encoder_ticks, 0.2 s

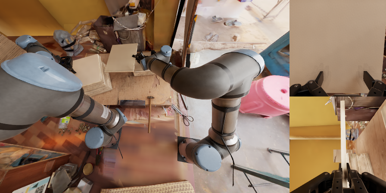R joints -55 -130 -79 -150 232 -90, 657 199 207, 29 96 0, -1 0 -100, 12. L joints -35 -95 -104 -70 90 120, 402 645 203, 1 0 -100, -91 -42 -1, 88. Camera 72 -21 765, 37 12 -92, 14 -99 -7
1426,566,1146,336,4689,1022,12,1651,964,862,1251,3073,3412,88

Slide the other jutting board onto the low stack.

1440,602,1080,365,4765,1022,0,1624,967,860,1249,3073,3385,88
